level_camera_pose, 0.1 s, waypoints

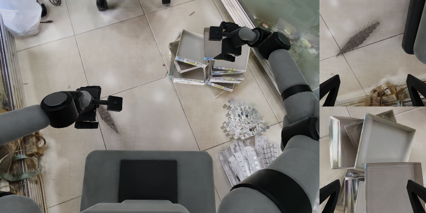R 219 682 456, -44 86 26, 6 -26 96, 89. L -224 667 188, -2 100 -1, 1 -1 -100, 89. Camera 944, 0 95 30, 100 0 0
R555671364456586526506474596089 L444667297498600499501499400089

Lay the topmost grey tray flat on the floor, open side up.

R557673365467591523504477597089
